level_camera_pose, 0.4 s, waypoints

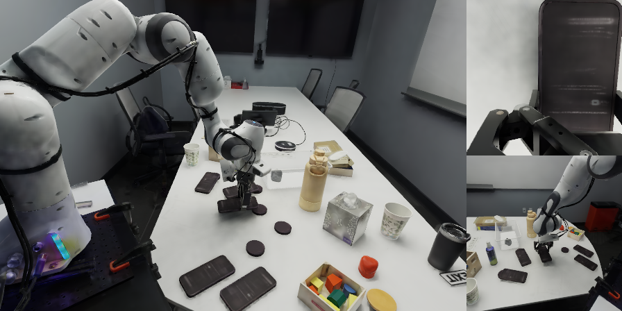R 51 609 828, -9 100 -2, -14 0 99, 77. Camera 653, 1 43 90, 100 -3 0
R513652457491600498486500599077

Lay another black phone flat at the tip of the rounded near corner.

R484648422488599494459500591037
